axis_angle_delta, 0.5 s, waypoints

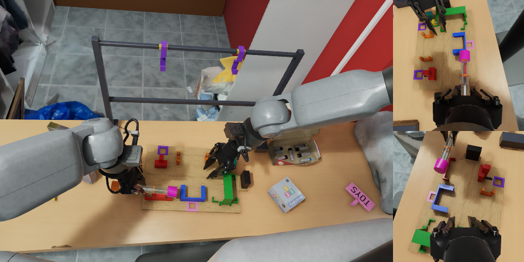R 385 17 41, -4 37 -93, 99 11 0, 34. L 337 220 77, 1 -34 -94, -98 19 -8, 21. Camera 15 232 873, 53 -20 -83, -16 -98 14

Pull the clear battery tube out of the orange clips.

right position: 0.0 0.0 0.0; rotation: 0.72 -0.35 -0.59 0.1; gripper: 3.4
left position: -7.3 1.6 -3.8; rotation: -0.32 0.88 0.35 5.8; gripper: 0.9
